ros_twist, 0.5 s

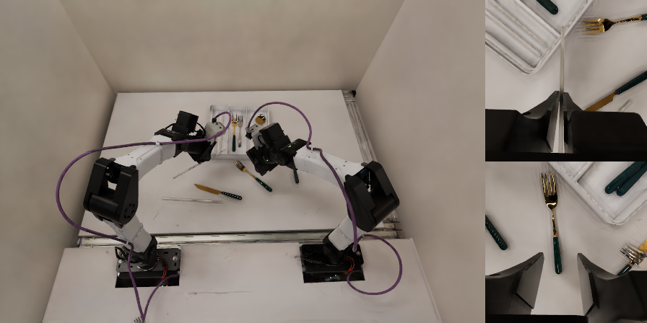R 310 -82 105, 45 38 -81, 65 -76 1, 44. L 351 115 106, 34 -52 -78, -81 -58 3, 5. Camera -186 10 954, 52 -2 -86, -3 -100 1

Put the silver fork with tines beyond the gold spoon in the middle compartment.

right_twist: {linear: {x: -0.012, y: -0.011, z: -0.021}, angular: {x: 0.01, y: 0.01, z: -0.01}}
right_gripper: {position: 0.045}
left_twist: {linear: {x: 0.143, y: -0.017, z: -0.001}, angular: {x: 0.01, y: 0.00, z: 0.71}}
left_gripper: {position: 0.000}
